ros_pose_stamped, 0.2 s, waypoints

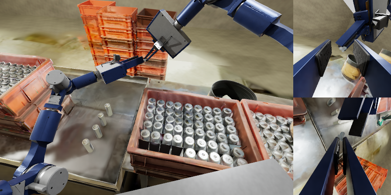R 663 -130 409, 27 54 -80, 53 61 59, 5. L 652 -83 407, 32 -94 10, -90 -26 36, 37. Base. Head -12 46. Camera 118 -11 721, 69 -14 -71, -20 -98 1
right_pose: {position: {x: 0.6633, y: -0.1296, z: 0.4088}, orientation: {x: 0.310, y: 0.896, z: 0.314, w: 0.041}}
right_gripper: {position: 0.0046}
left_pose: {position: {x: 0.6522, y: -0.0833, z: 0.4074}, orientation: {x: 0.607, y: -0.285, z: 0.512, w: 0.537}}
left_gripper: {position: 0.0373}
base: {forward: 0.0000, left: 0.0000, turn_left: 0.000}
head: {pan: -0.201, tilt: 0.797}

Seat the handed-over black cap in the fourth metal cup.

right_pose: {position: {x: 0.6632, y: -0.1295, z: 0.4088}, orientation: {x: 0.310, y: 0.896, z: 0.314, w: 0.041}}
right_gripper: {position: 0.0027}
left_pose: {position: {x: 0.6532, y: -0.0834, z: 0.4070}, orientation: {x: 0.607, y: -0.284, z: 0.513, w: 0.536}}
left_gripper: {position: 0.0310}
